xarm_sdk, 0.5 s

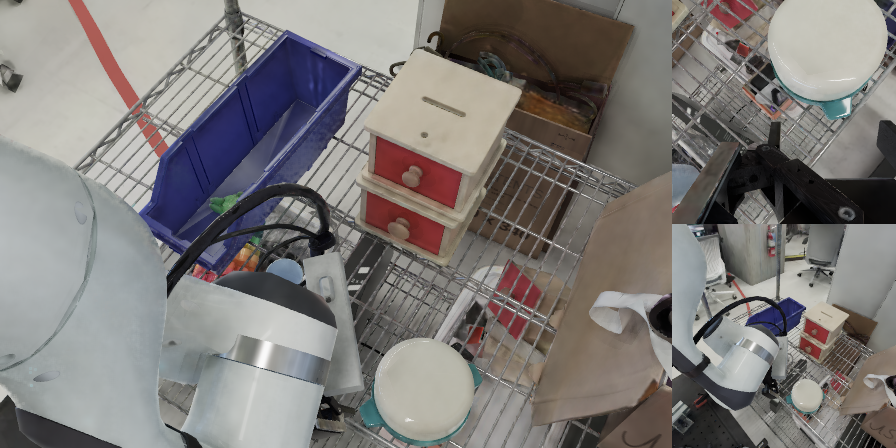R 530 -19 95, 40 -31 -86, -72 -69 -9, 74. Camera 281 -184 907, 44 30 -85, 57 -82 0
arm.set_servo_cartesian([529.5, -18.8, 94.6, -174.2, -29.8, -49.0])
arm.set_gripper_position(717)

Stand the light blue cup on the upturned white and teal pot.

arm.set_servo_cartesian([551.2, 26.6, 108.1, -175.5, -16.7, -52.2])
arm.set_gripper_position(713)
